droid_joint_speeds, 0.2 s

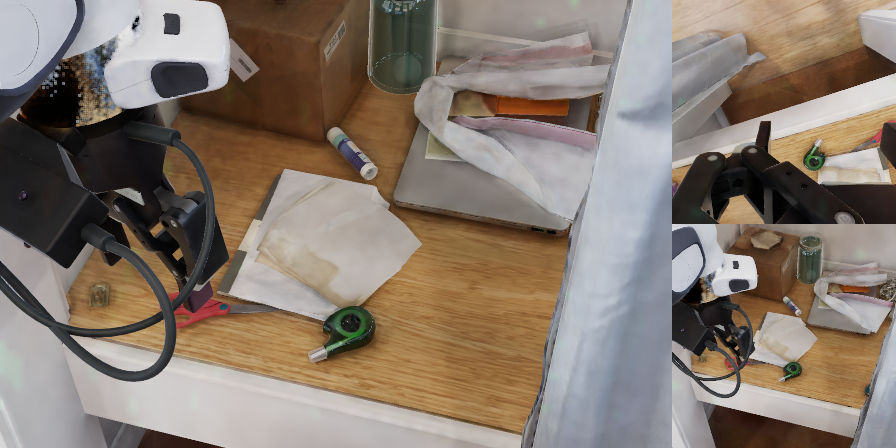R joints 0 -34 12 -148 0 117 15, 370 63 337, 5 -11 -99, 7 99 -10, 80. Camera 52 -303 860, 59 39 -71, 55 -84 -1

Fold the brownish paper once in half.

[-0.08, 0.34, -0.02, 0.16, -0.03, 0.17, 0.01, 0.18]
